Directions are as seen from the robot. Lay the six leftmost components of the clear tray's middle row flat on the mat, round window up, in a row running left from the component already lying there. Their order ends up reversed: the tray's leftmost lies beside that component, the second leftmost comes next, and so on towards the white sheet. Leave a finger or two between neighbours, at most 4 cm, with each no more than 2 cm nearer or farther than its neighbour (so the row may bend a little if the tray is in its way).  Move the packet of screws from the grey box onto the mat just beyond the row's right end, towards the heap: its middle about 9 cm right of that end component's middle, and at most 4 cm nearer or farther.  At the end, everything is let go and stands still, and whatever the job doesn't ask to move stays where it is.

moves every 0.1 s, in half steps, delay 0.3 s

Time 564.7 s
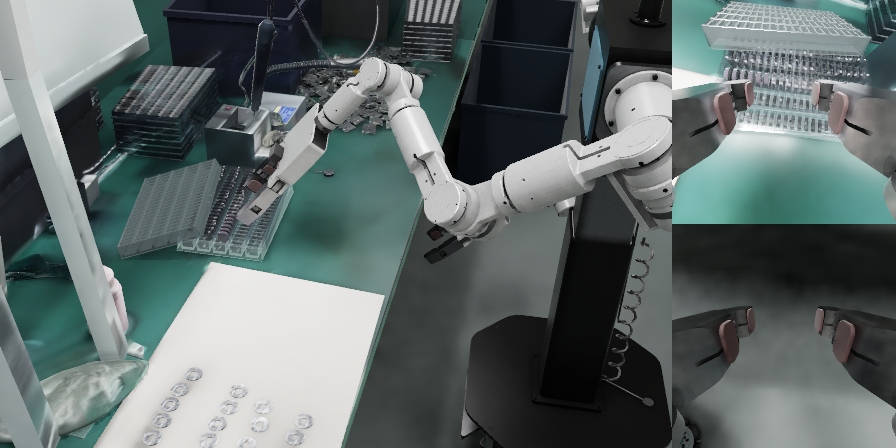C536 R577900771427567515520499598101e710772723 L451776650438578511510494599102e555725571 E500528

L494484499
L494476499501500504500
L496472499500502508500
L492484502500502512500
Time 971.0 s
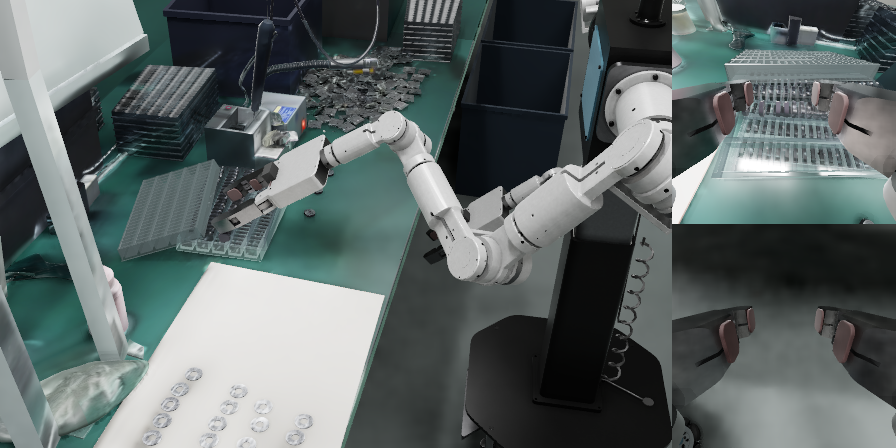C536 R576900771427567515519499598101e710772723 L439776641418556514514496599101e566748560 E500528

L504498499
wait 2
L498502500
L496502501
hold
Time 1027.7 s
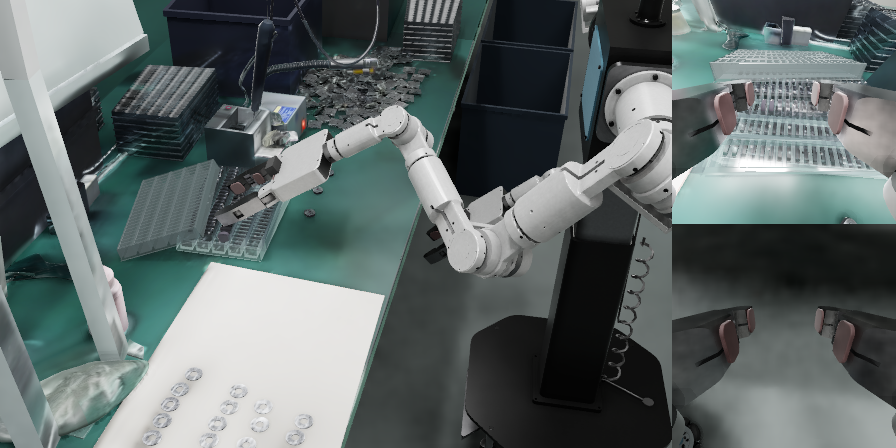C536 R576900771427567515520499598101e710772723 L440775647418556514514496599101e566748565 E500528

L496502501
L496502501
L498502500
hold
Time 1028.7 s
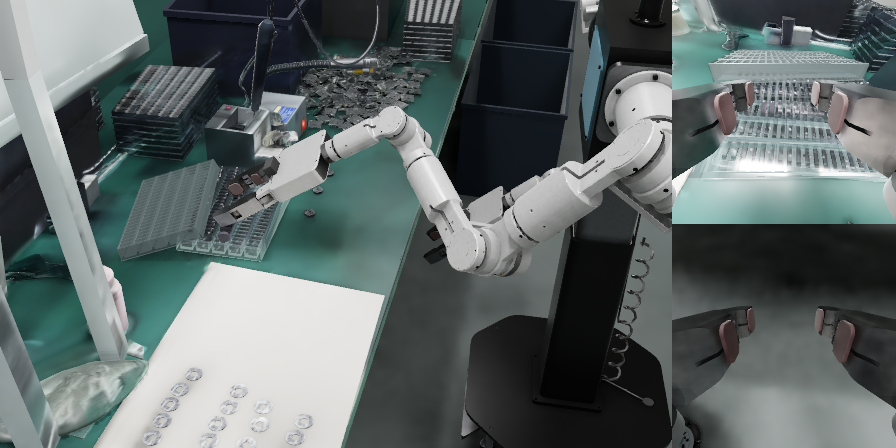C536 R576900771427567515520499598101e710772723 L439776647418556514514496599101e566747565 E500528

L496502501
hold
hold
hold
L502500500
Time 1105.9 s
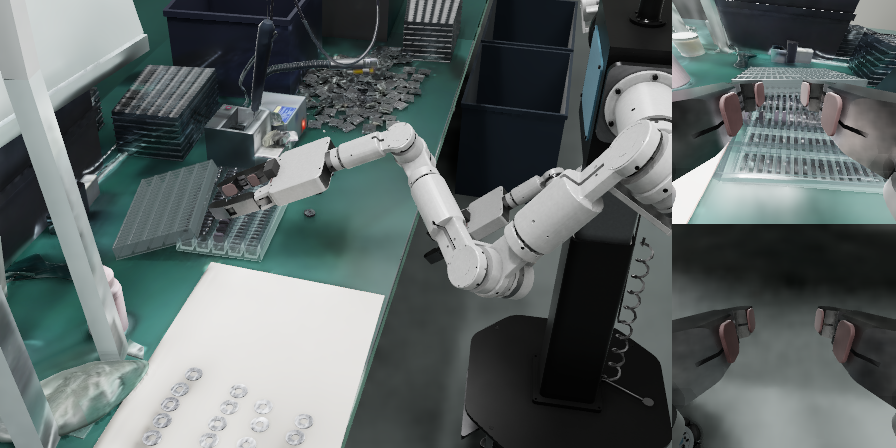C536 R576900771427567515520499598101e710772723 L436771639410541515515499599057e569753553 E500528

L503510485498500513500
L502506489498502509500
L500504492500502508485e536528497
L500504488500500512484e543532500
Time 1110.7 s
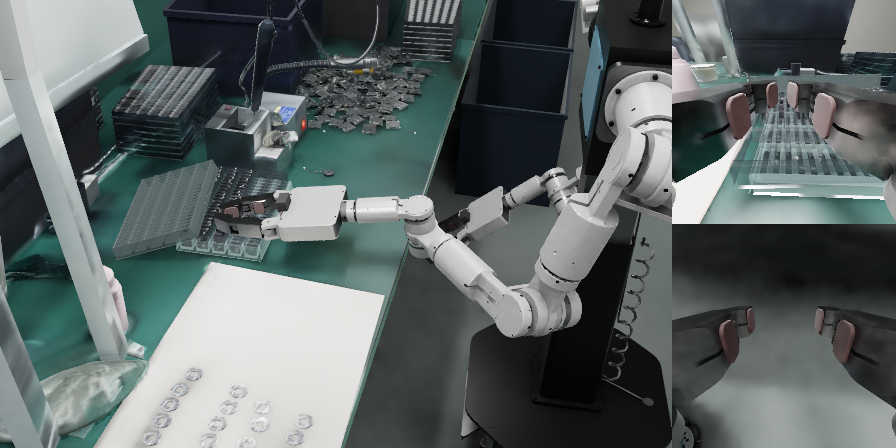C536 R576900771427567515520499598101e710772723 L437775633403517517518502598024e588769545 E500528

hold
hold
hold
L500500500500500500505
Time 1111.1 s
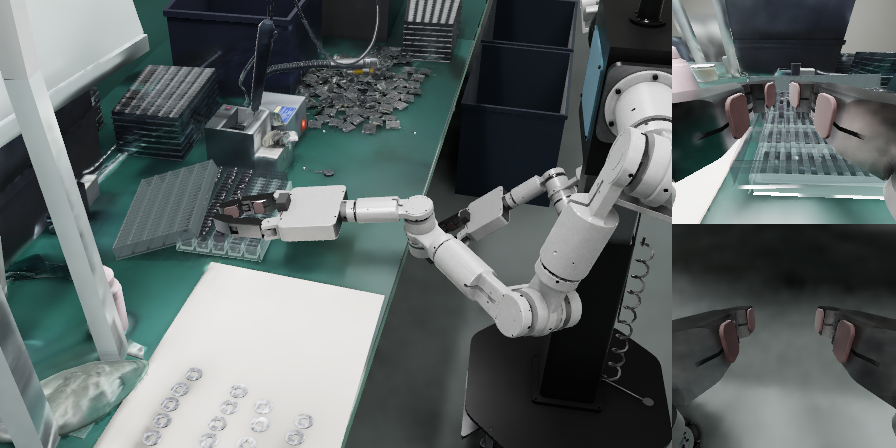C536 R576900771427567515520499598101e710772723 L437775633403517517518502598027e588769545 E500528

hold
hold
hold
hold
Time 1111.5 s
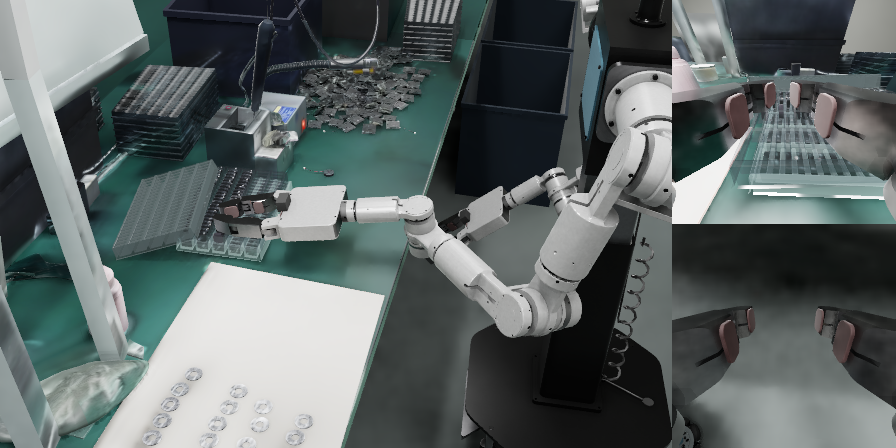C536 R576900771427567515520499598101e710772723 L437775633403517517518502598032e588769545 E500528

hold
L500500500500500500505
hold
hold
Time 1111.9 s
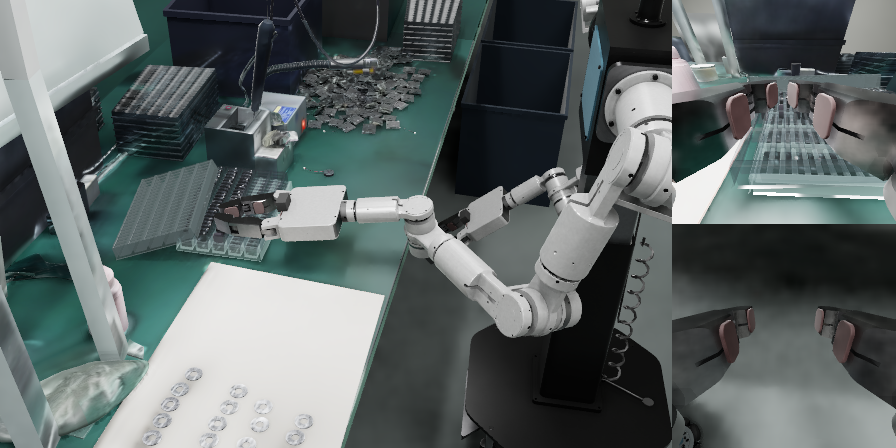C536 R576900771427567515520499598101e710772723 L437775633403517517518502598031e588769545 E500528

hold
hold
L500500500500500500506
L500500500500500500505
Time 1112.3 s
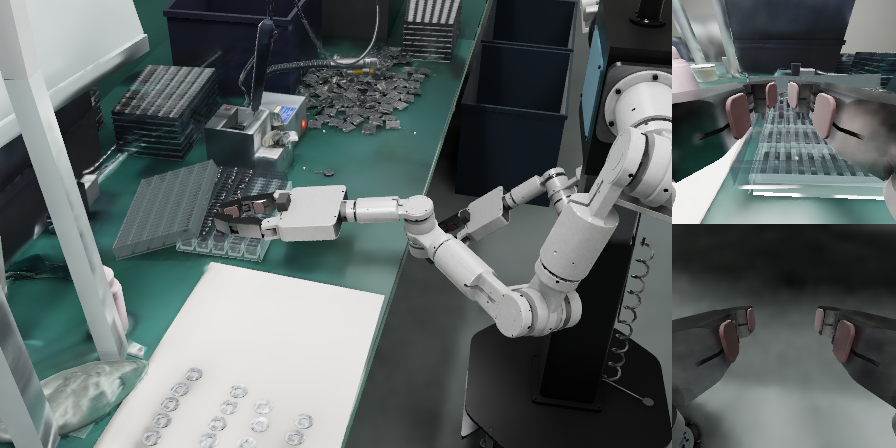C536 R576900771427567515520499598101e710772723 L437775633403517517518502598025e588769545 E500528

hold
hold
hold
L500498500500500500505
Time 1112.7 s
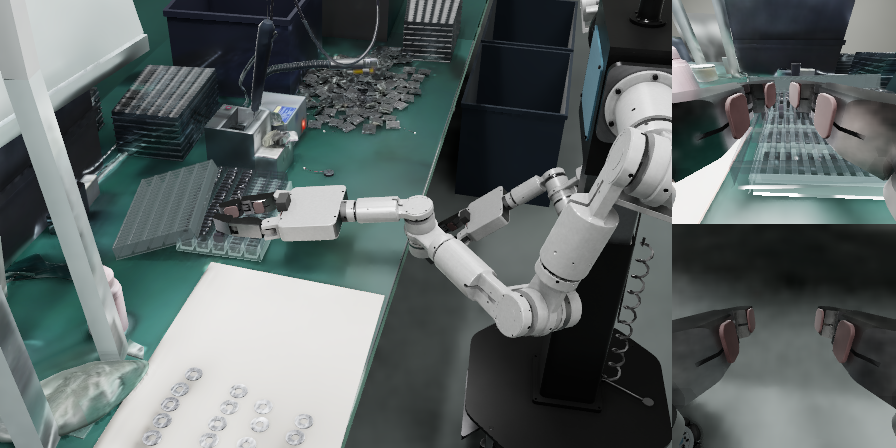C536 R576900771427567515520499598101e710772723 L437775633403517517518502598026e588769545 E500528

hold
hold
hold
L500502500
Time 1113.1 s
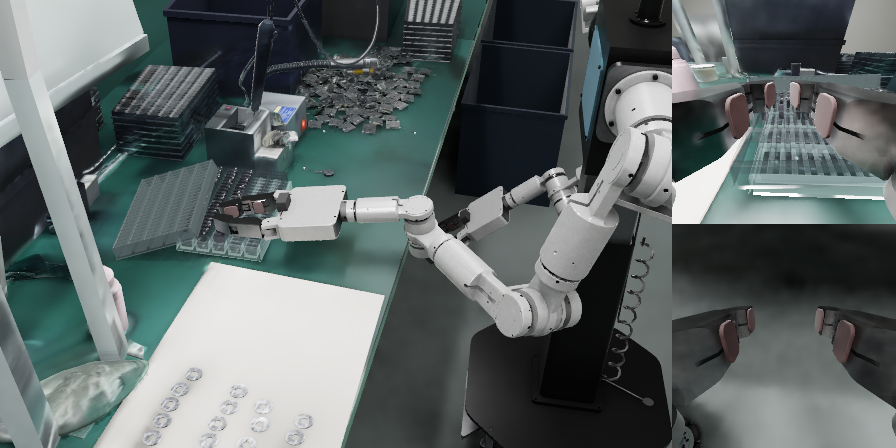C536 R576900771427567515520499598101e710772723 L437775633403517517518502598031e588769545 E500528

L500504498500500500505
L500504498
L498506500
L498506500
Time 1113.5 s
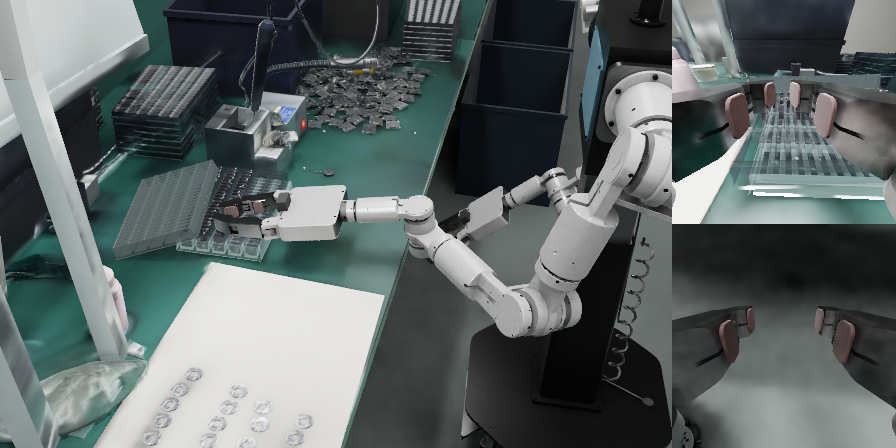C536 R576900771427567515520499598101e710772723 L437775633403517517518502598029e588769545 E500528

L498506498500500500506
L500504500500500500505
L500504500
L498506500
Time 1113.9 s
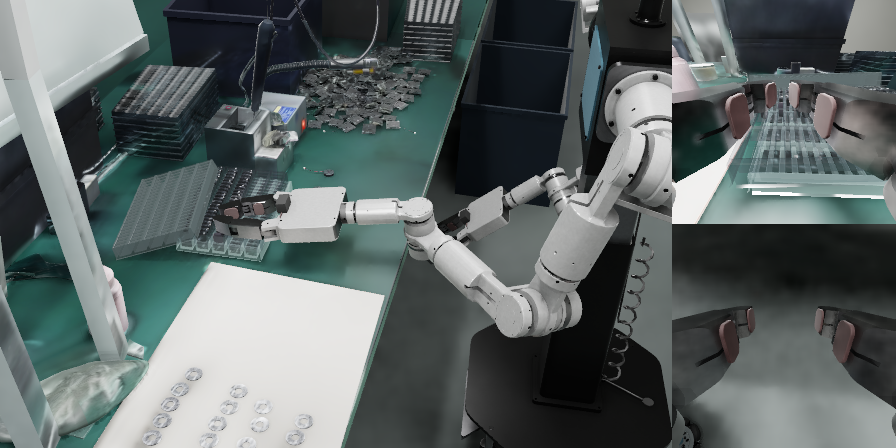C536 R576900771427567515520499598101e710772723 L436776633403517517518502598033e588769545 E500528

L498506500
L500504500500500500505
L500504500
L498504500
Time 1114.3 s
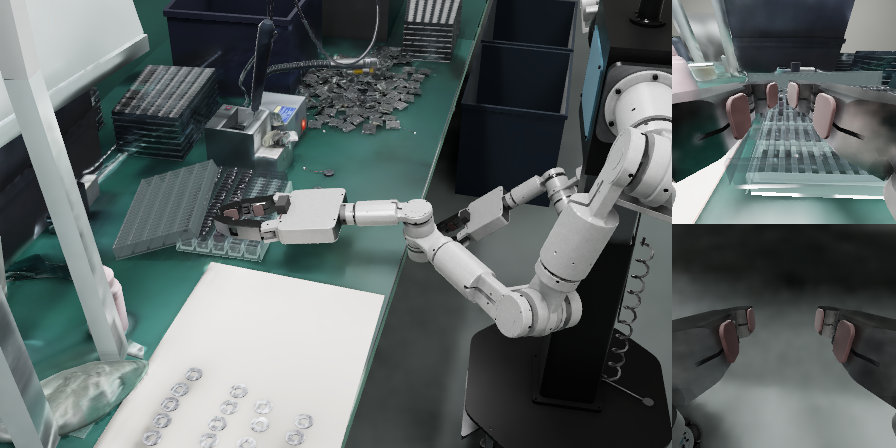C536 R576900771427567515520499598101e710772723 L436777633403517517518503598032e588769545 E500528

L498504498
hold
hold
hold
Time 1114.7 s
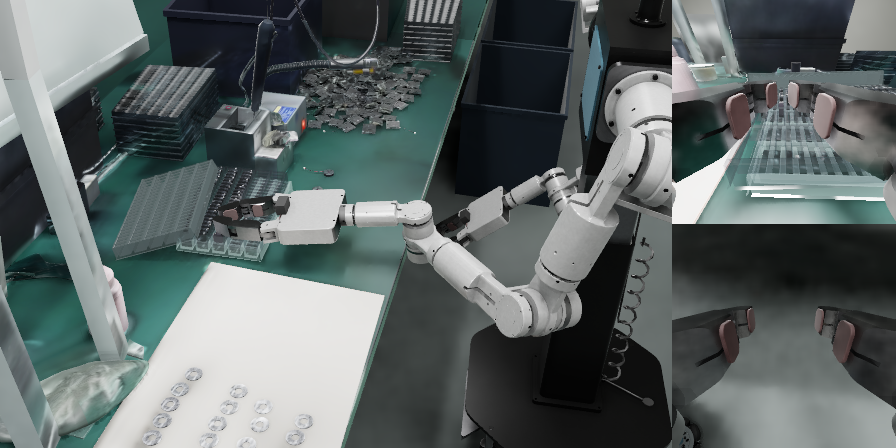C536 R576900771427567515520499598101e710772723 L436777633403516517518503598030e588769545 E500528

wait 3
L500494500
L502488500
L500486500
L500482502
L500486500498500488500
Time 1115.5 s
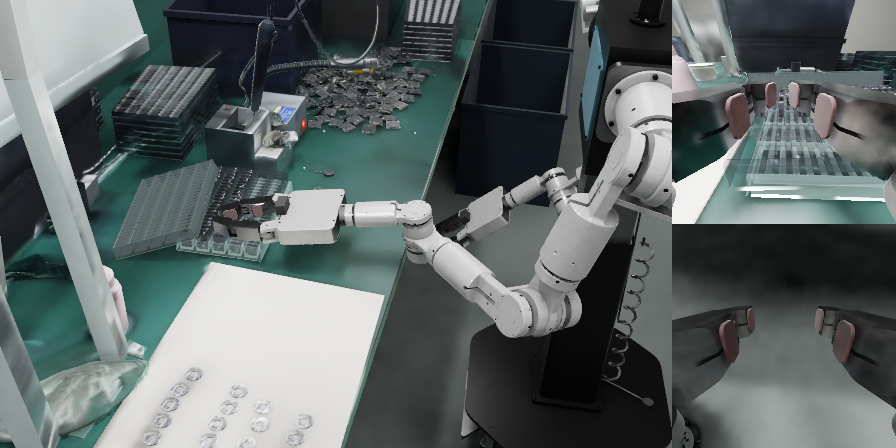C536 R576900771427567515520499598101e710772723 L436777633403517517518503598030e587769545 E500528

L498490500495500474500
L497486505497500472500
L496486503498500472500
L495486503497500472500
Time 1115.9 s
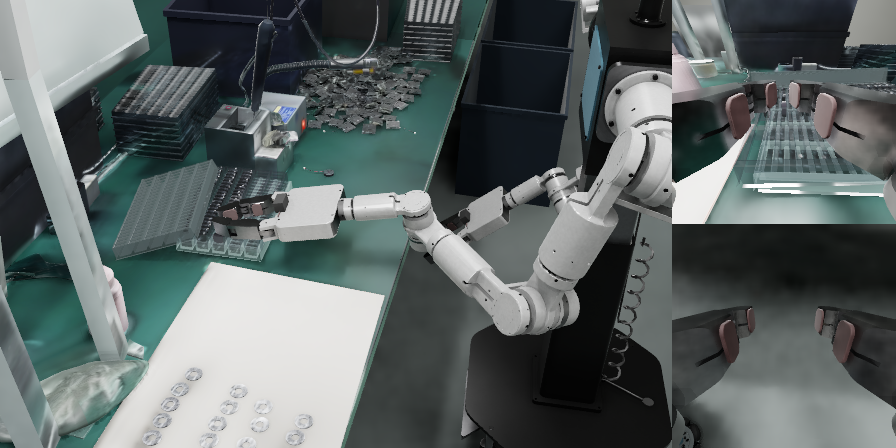C536 R576900771427567515520499598101e710772723 L436777632406530516518504598030e583766548 E500528

L495486505497500474500
L495488505498500480500
L494492501499500486500
L496492501499500494500
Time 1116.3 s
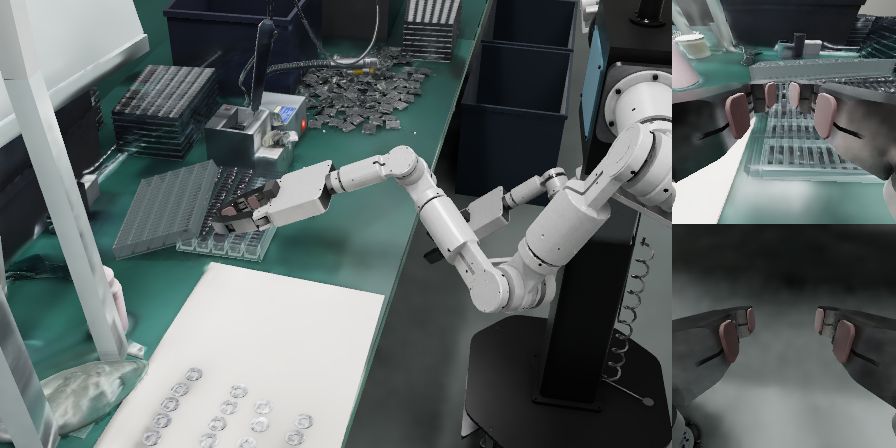C536 R576900771427567515520499598101e710772723 L436776632414548515518503598030e575759554 E500528

L498496500
hold
hold
hold
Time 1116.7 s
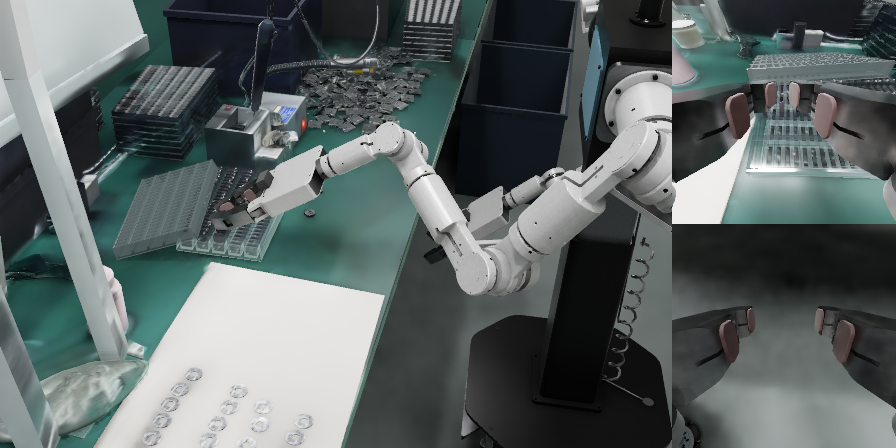C536 R576900771427567515520499598101e710772723 L435775632417554515518502598030e570754557 E500528

L498502498
L498504498
L500504498
L500504500
L500506500
L498506498e492494489
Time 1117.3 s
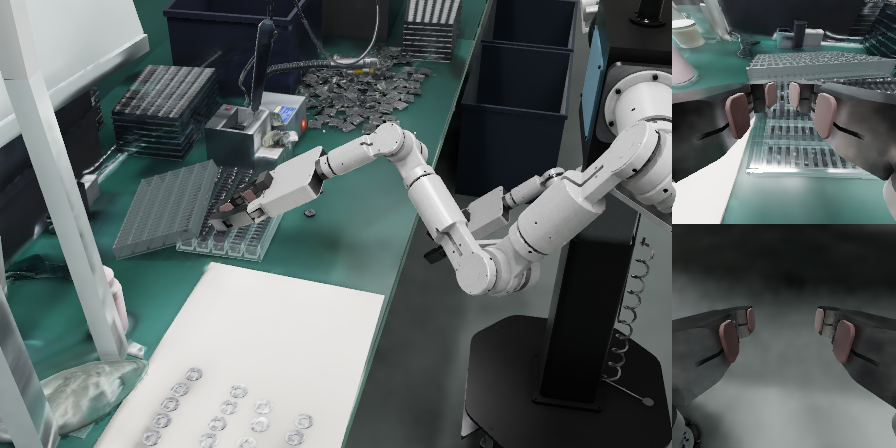C536 R576900771427567515520499598101e710772723 L435775632417554515518502598030e570754557 E500528

Le492492489
L500506498
L500504500
L500506500
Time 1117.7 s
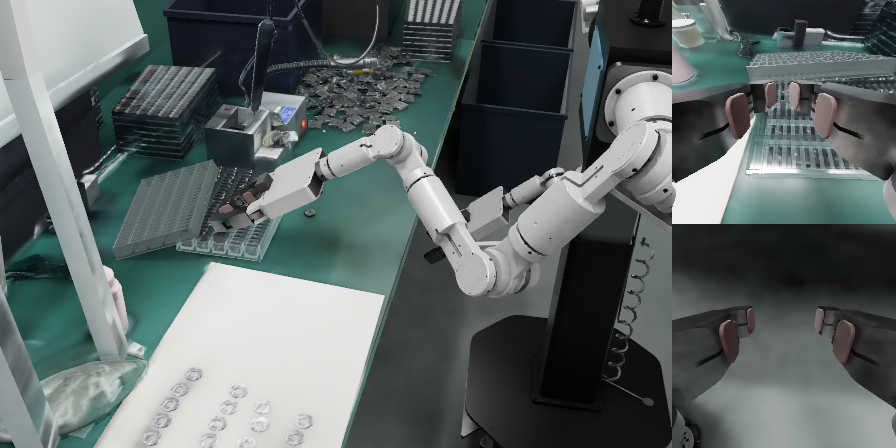C536 R576900771427567515520499598101e710772723 L435777632417554514518502598030e570754556 E500528

hold
L500504500
L500504500
L500504500
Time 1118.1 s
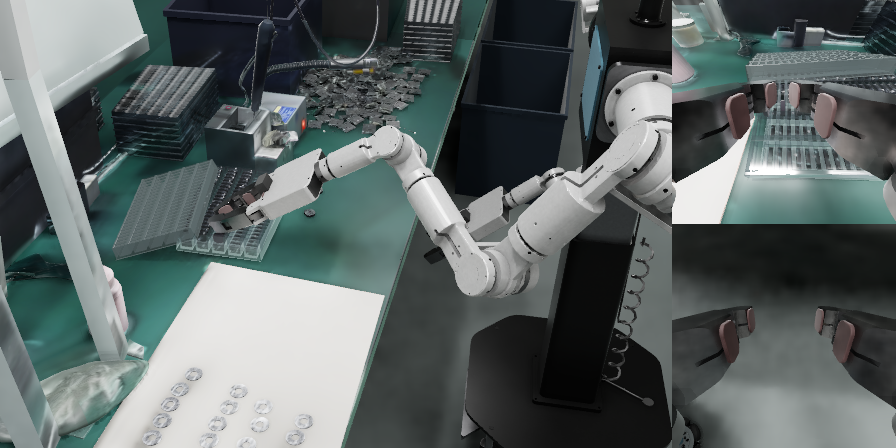C536 R576900771427567515520499598101e710772723 L435777632417554515518502598030e570754556 E500528

L500506500
L500506500
L500504500
Le495494493
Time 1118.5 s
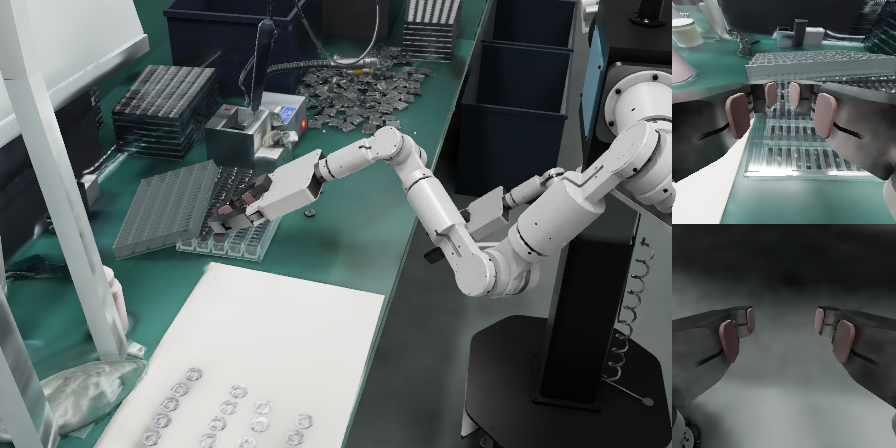C536 R576900771427567515520499598101e710772723 L434777632417553515518502598030e570754556 E500528

Le495494493
hold
hold
hold
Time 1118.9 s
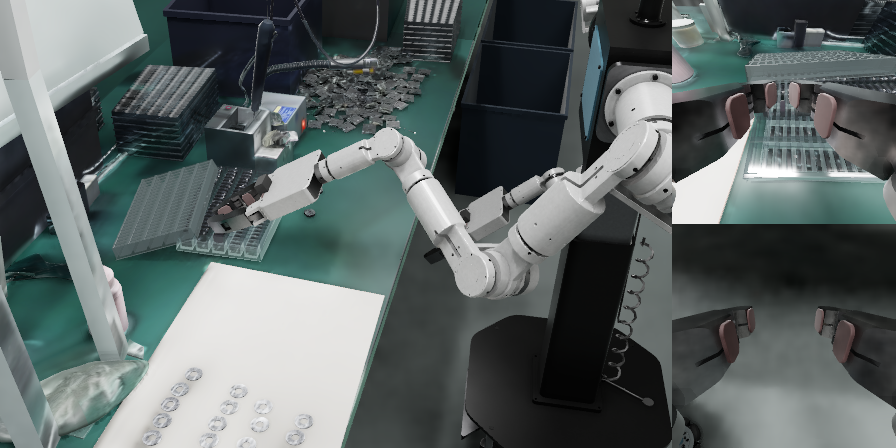C536 R576900771427567515520499598101e710772723 L434777632416553515518502598030e569754555 E500528

hold
L502498502
L502496502
L500494502
hold
L498498500500500500489
L498498500500500500489
hold
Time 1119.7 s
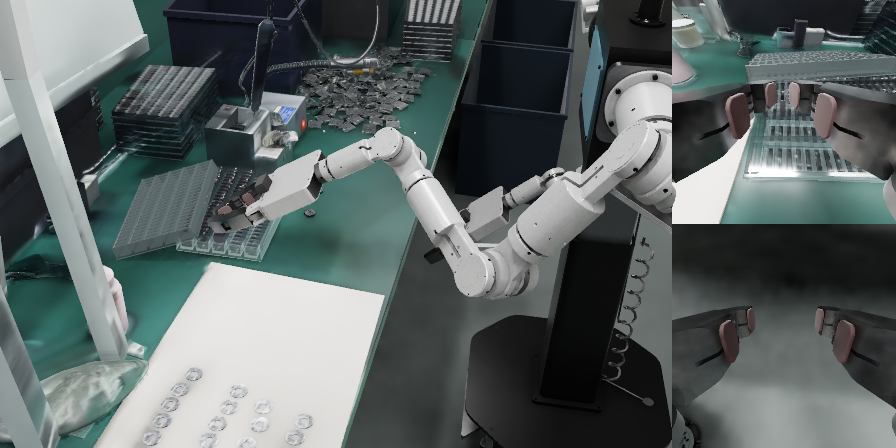C536 R576900771427567515520499598101e710772723 L434777632417553514518502598030e569753555 E500528

hold
hold
L498500500
hold
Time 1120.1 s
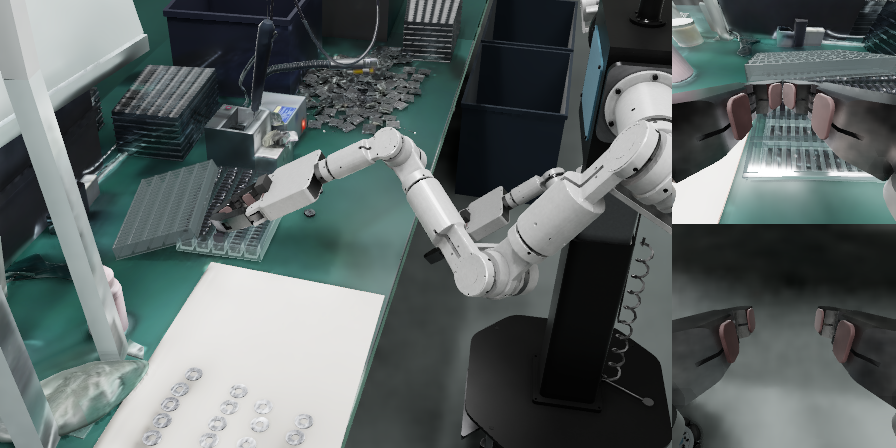C536 R576900771427567515520499598101e710772723 L434777632417553514518502598017e569753555 E500528

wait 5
L500494500
L500488500
L500482498500500500508
L500480500500500500508
L504482509500500500538
L510484518500500500538
L513484522500500500510
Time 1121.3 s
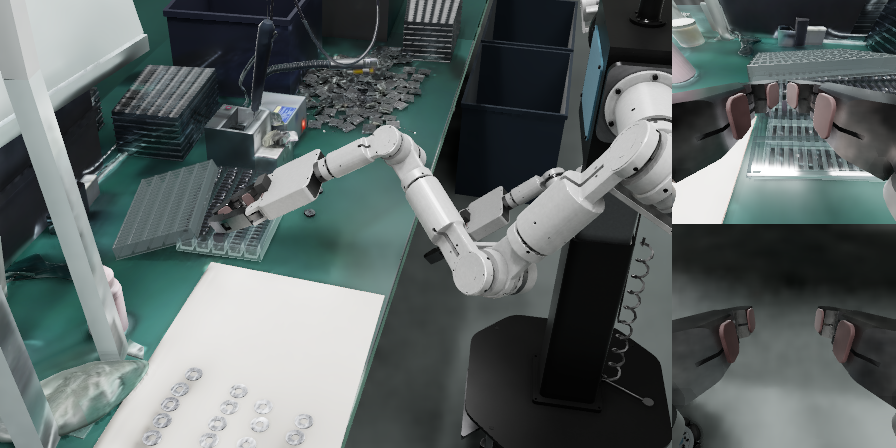C536 R576900771427567515520499598101e710772723 L434776632417554514518503598023e568752556 E500528

L513490522503498495518
L515494524504496489522
L515492526504496487505e476464525
L513492526504496489500e473462520
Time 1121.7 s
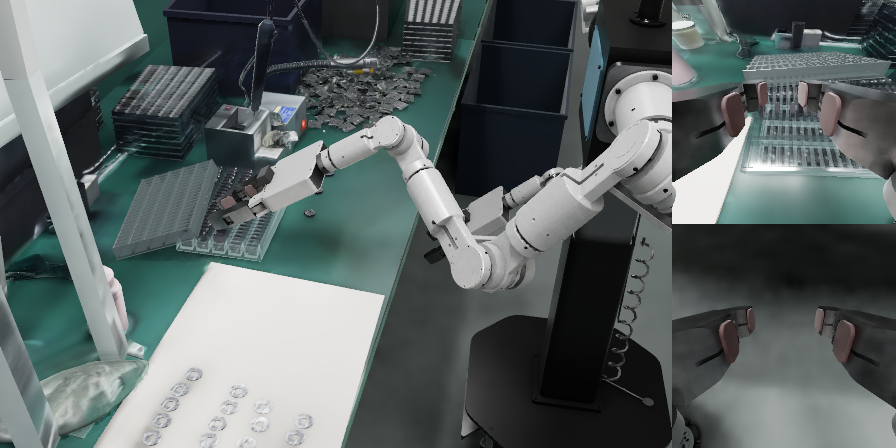C536 R576900771427567515520499598101e710772723 L437772636418555514518502598075e567750559 E500528

L510490520502498491500
L512494520502496489521
L515494526504496489522
L515494524504496487506e477458517
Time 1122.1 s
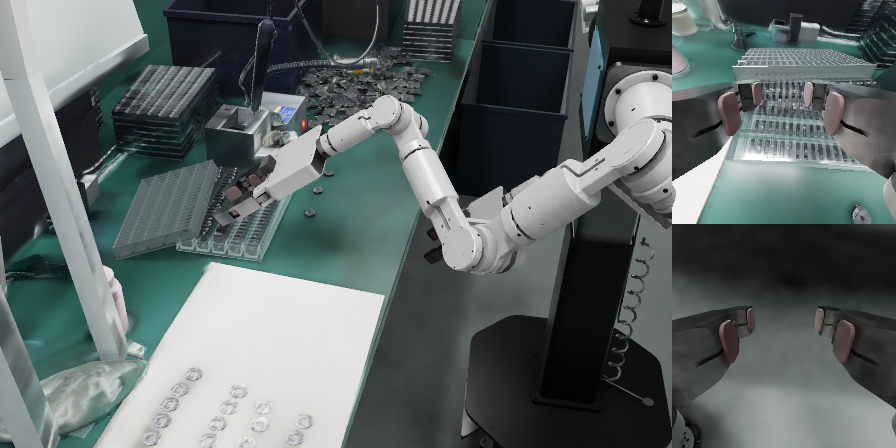C536 R576900771427567515520499598101e710772723 L441772641423563513514497599085e563742566 E500528

L515496524504496487500e472450514
L510490518502498491500
L513502512501496484506
L516512511499496476500
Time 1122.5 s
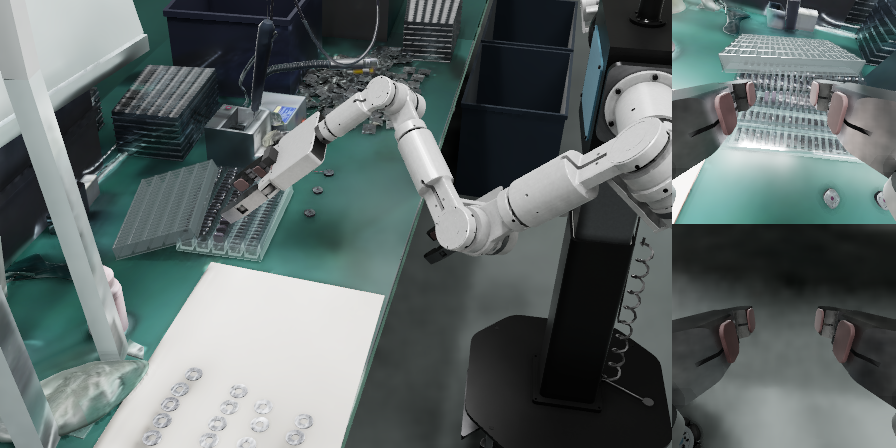C536 R576900771427567515520499598101e710772723 L444772646429569513511493599098e560735571 E500528

L509502506499498484500e473440507
L505506503501498494500e477462486
L502516498499500496500
L502514498
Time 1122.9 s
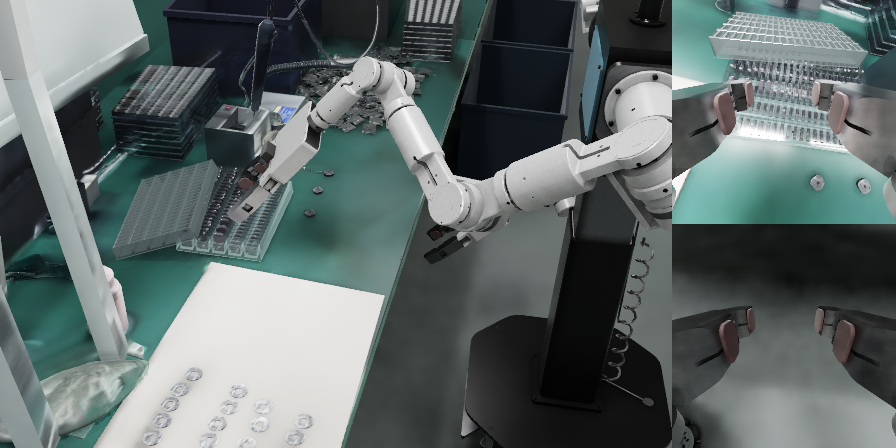C536 R577900771427567515520499598101e710772723 L448774649439578511508492599102e556727575 E500528

L500508498
L500510500e492490489
L500508500e491490487
L501502496
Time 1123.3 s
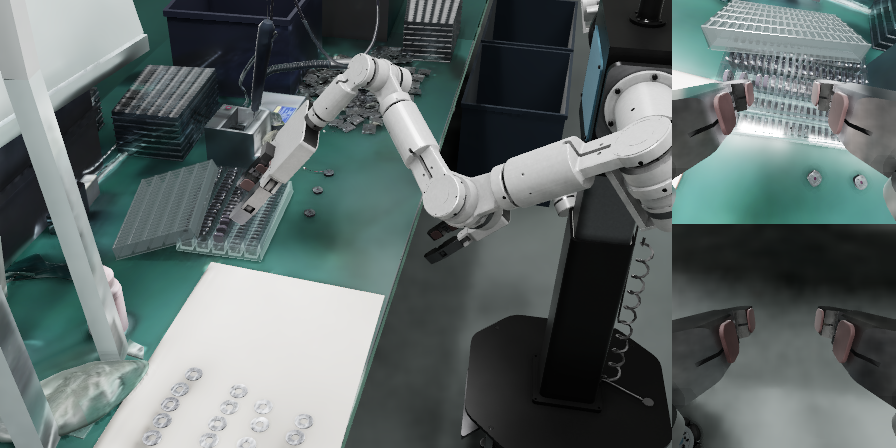C536 R577900771427567516520499598101e710772723 L447776649440579511507492599101e554723573 E500528

L509500502
L511500502
L511500502
L511500502
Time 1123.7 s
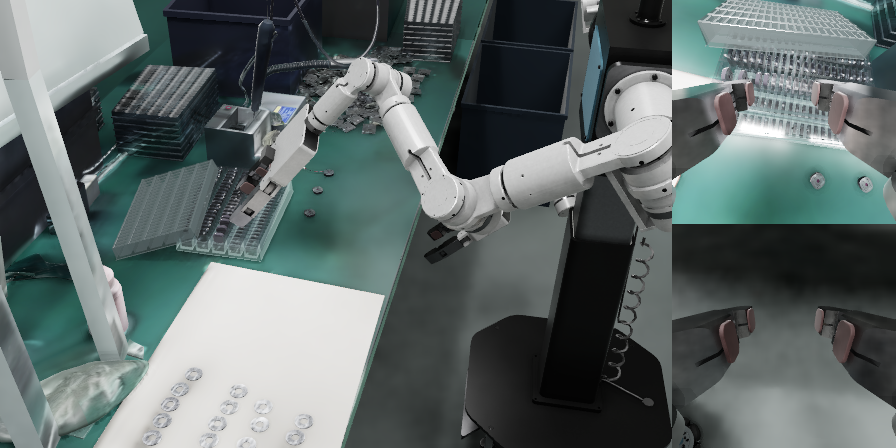C536 R577900771427567516520499598101e710772723 L448777649440579511508492599102e553723572 E500528

L511500502
L511502502
L511502502
L509500502e495494497
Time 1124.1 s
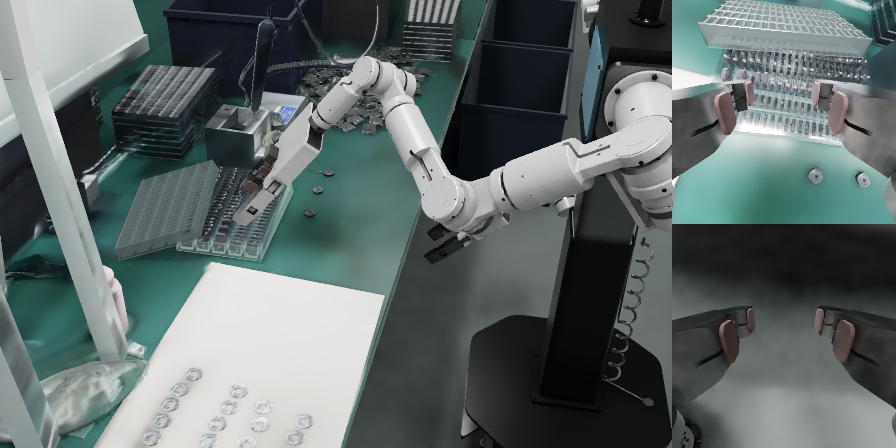C536 R577900771427567516520499598101e710772723 L450777649440579511508493599101e553724572 E500528

L507500503e495492497
L500498500
L496498501
L494490501
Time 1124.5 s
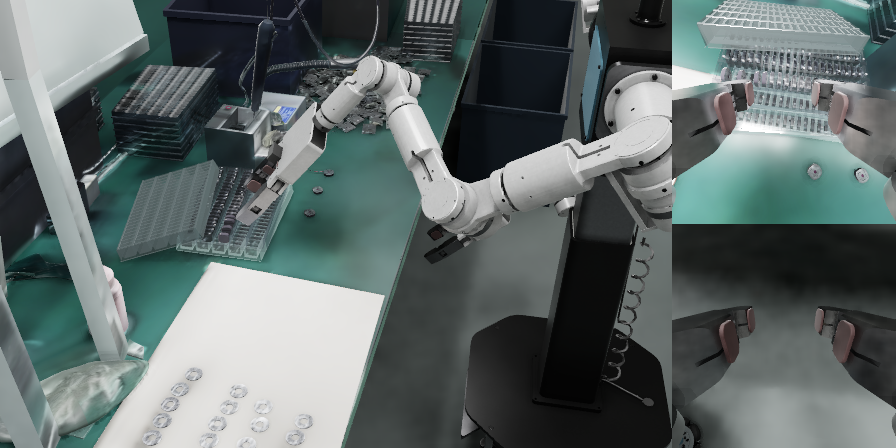C536 R577900771427567516520499598101e710772723 L451776649439579511508493599101e553724571 E500528

L494484501
L489482498500502508500
L483478495500504518500
L483482495500504520500
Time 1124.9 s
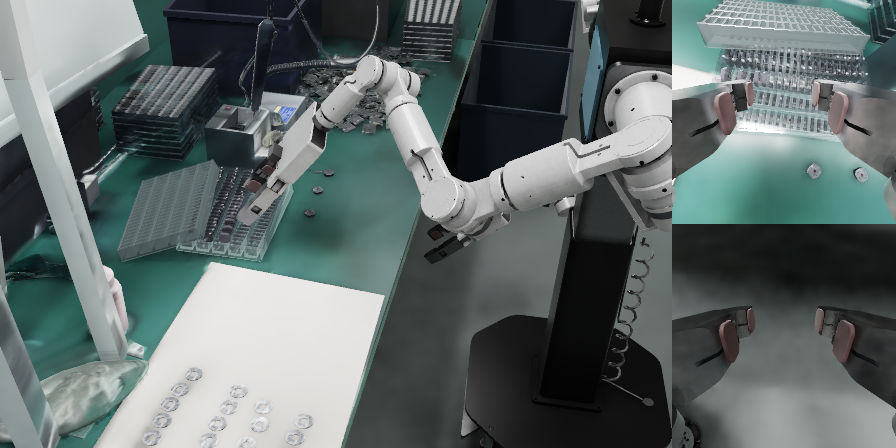C536 R577900771427567516520499598101e710772723 L451776650440579511508492599101e553724570 E500528

L489492496500502512500
L493500497500500508500
L491500498500500508500e515530503
L492504500499502506500e519532504
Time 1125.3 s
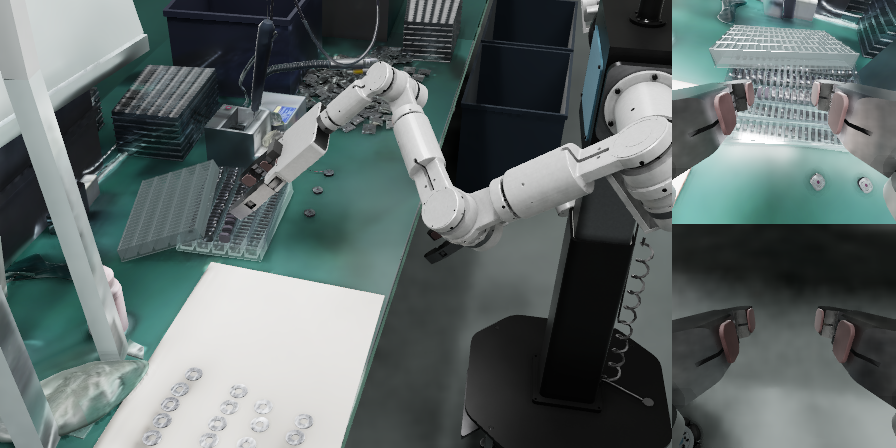C536 R577900771427567516520499598101e710772723 L447772648431571512510494599101e554728567 E500528

L494506499501502506500
L494502499499502506500
L494502499499502506500
L494500499e513522504
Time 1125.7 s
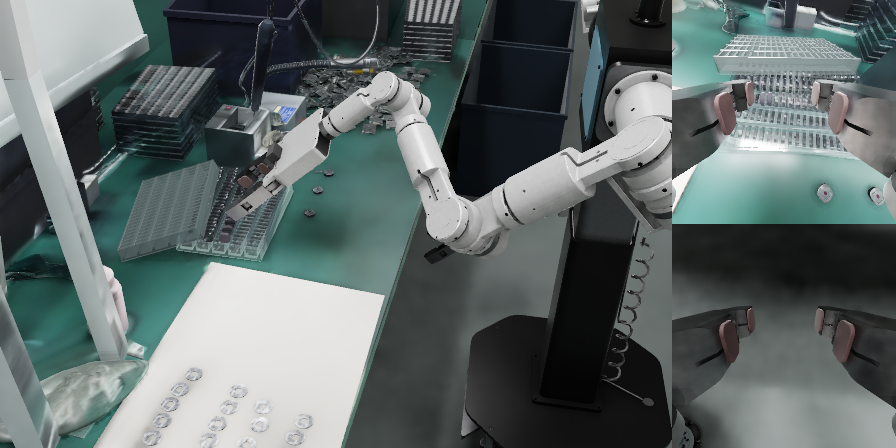C536 R577900771427567516520499598101e710772723 L445772648427567512512495599101e556733566 E500528

L495502497501500504500e516522507
L498502500
L496502501499500504500
L494500499
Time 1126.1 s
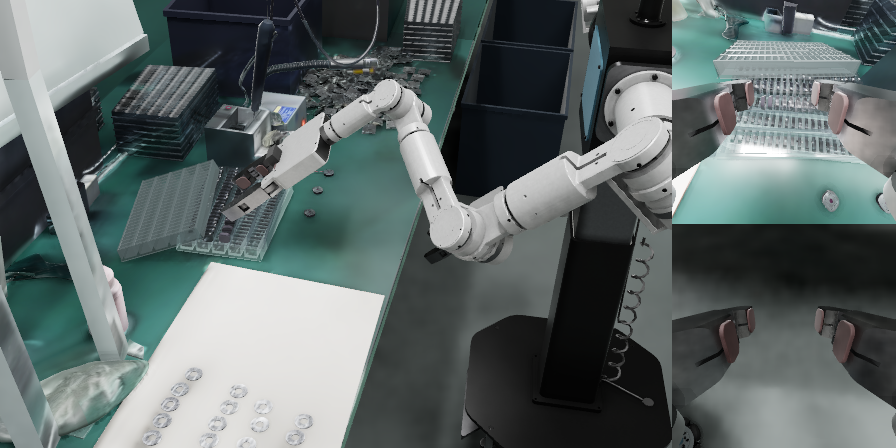C536 R577900771427567515520499598101e710772723 L444772648425564513513495599101e558736565 E500528

L498502498500502502500
L498502498501502504500e515522501
L498504498501500506500e519526504
L498506502501500506500
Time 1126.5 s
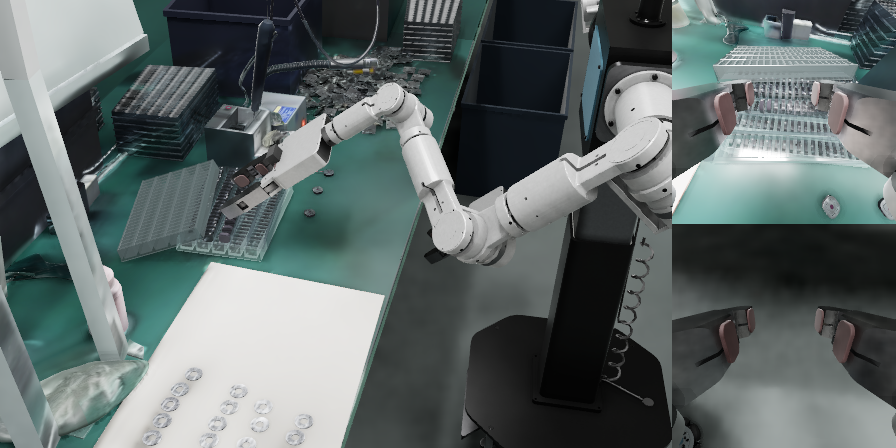C536 R577900771427567516520499598101e710772723 L443772648423562513513496599101e559738565 E500528

L498506500501500506500
L498504500501500506500
L498506498
L498504498e511512506
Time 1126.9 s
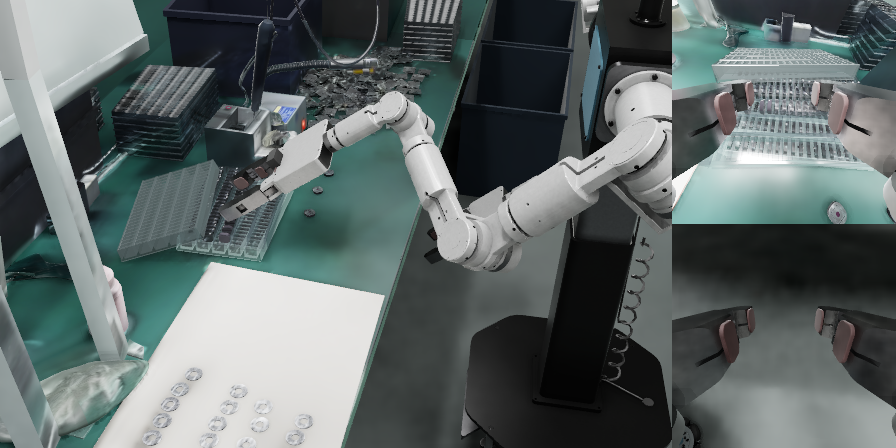C536 R577900771427567516520499598101e710772723 L442772648420559514514495599101e562742565 E500528

Le510510508
hold
hold
hold
